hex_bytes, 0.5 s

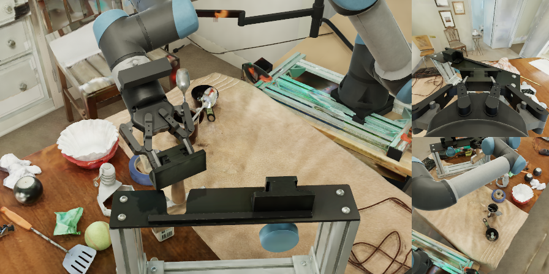R -58 608 627, 43 50 -75, -87 1 -49, 51. Camera 910, 0 67 75, 100 0 0

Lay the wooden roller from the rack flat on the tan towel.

9007CD6F6800800800DEF
